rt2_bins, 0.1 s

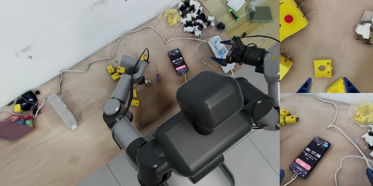R 241 -408 248, 75 32 -57, 37 -93 -3, 101. L 396 22 56, 0 0 -100, -94 -35 0, 37. Camera 78 207 1336, 19 -13 -97, -57 -82 0

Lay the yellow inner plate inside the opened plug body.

0 128 128 128 128 128 128 0 129 128 127 128 128 128 162
